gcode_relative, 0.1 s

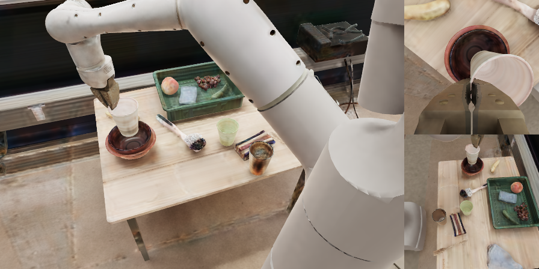R 602 311 194, -10 -11 -99, -68 -72 15, 8. Camera -108 255 754, 65 -22 -72, -31 -95 0

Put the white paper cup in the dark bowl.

G91 G1 X0.1 Y-0.3 Z-0.2 A0.0 B0.0 C0.0 S6.0
